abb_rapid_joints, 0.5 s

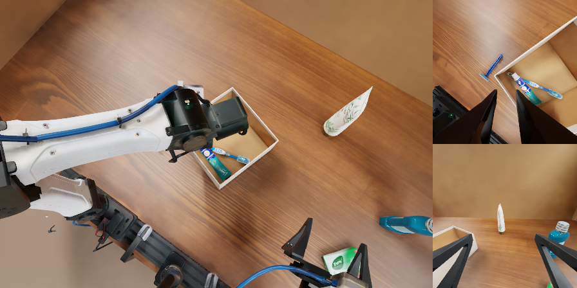R joints 5 1 2 0 -4 2, 241 -219 221, 99 14 2, 14 -99 -4, 100. L joints -34 93 70 -68 -22 -67, 266 147 142, 19 30 -93, 60 -79 -14, 34. Camera 146 -22 758, 22 15 -96, 56 -83 0
T_ROB_R: MoveAbsJ [4.6,0.5,1.6,0.3,-4.2,2.3], vmax, fine, tool0;
T_ROB_R: g_MoveTo 99.8;
T_ROB_L: MoveAbsJ [-33.7,93.0,70.4,-68.4,-21.6,-67.5], vmax, fine, tool0;
T_ROB_L: g_MoveTo 33.6;

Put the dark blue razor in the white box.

T_ROB_L: MoveAbsJ [-8.6,67.8,43.5,-49.6,-4.5,-4.0], vmax, fine, tool0;
